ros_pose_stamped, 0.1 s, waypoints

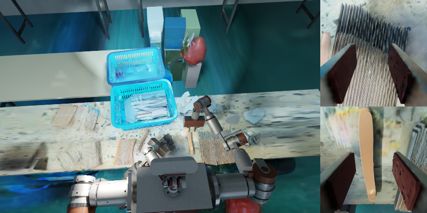R 458 -216 89, -16 1 -99, -3 -100 -1, 37. L 345 7 94, 37 -38 -85, -71 -71 0, 31. Camera -82 42 1402, 51 -1 -86, -6 -100 -2
right_pose: {position: {x: 0.4575, y: -0.2161, z: 0.0888}, orientation: {x: -0.997, y: 0.017, z: 0.079, w: 0.005}}
right_gripper: {position: 0.0374}
left_pose: {position: {x: 0.3448, y: 0.0066, z: 0.0943}, orientation: {x: 0.888, y: -0.369, z: 0.252, w: 0.107}}
left_gripper: {position: 0.0311}

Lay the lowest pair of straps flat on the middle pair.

right_pose: {position: {x: 0.4419, y: -0.2406, z: 0.1279}, orientation: {x: -0.999, y: 0.004, z: 0.041, w: 0.001}}
right_gripper: {position: 0.0363}
left_pose: {position: {x: 0.3450, y: 0.0074, z: 0.0934}, orientation: {x: 0.887, y: -0.368, z: 0.256, w: 0.109}}
left_gripper: {position: 0.0300}
